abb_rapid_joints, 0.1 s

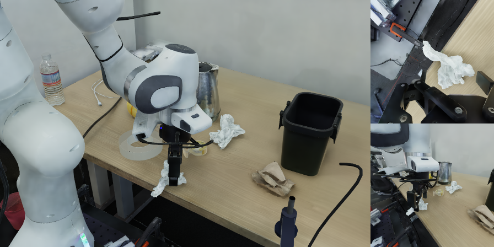R joints -14 -14 -10 -168 -5 151 37, 281 -124 32, -9 4 -100, 85 53 -6, 88. Camera -353 -562 695, 71 45 -55, 53 -85 -1
MoveAbsJ [-14.4,-14.2,-10.2,-168.5,-4.8,150.6,37.3], vmax, fine, tool0;
g_MoveTo 87.6;

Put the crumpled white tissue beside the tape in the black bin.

MoveAbsJ [-13.9,-12.3,-10.4,-168.5,-4.1,152.6,36.9], vmax, fine, tool0;
g_MoveTo 87.2;
